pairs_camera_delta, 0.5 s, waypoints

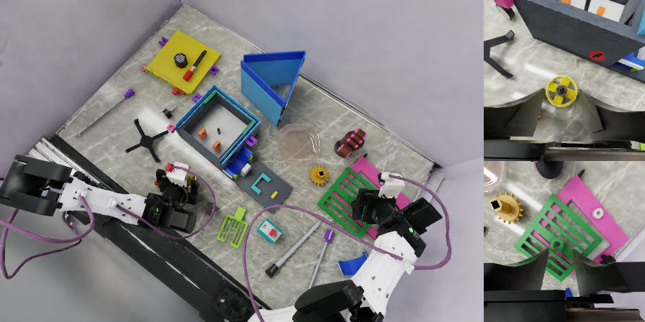R 374 130 812, 0 -40 92, 100 2 1, 55. L -183 59 870, 26 -66 70, 95 29 -7, 76. Camera 883, 0 -25 -97

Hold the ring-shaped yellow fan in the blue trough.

R: position x=+0 y=+0 z=+0 rotation rx=-0.1 ry=-0.1 rz=+0.1 grip=+1 | L: position x=+0 y=+0 z=+1 rotation rx=-0.1 ry=+0.0 rz=+0.0 grip=-28
